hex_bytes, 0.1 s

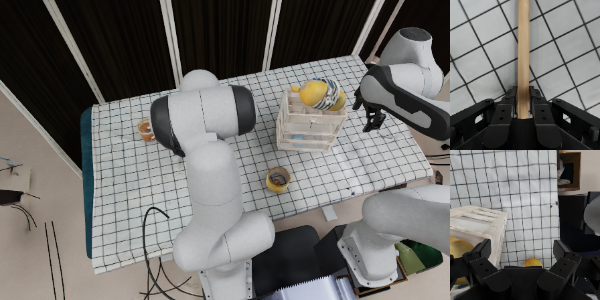R 449 803 596, -1 100 -2, 14 -2 -99, 85. L -70 1082 689, 4 98 17, 98 0 -22, 14. Camera 1106, 0 86 51, 100 0 0

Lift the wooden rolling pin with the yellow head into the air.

8008008008008008000037F680D747800800800FEA
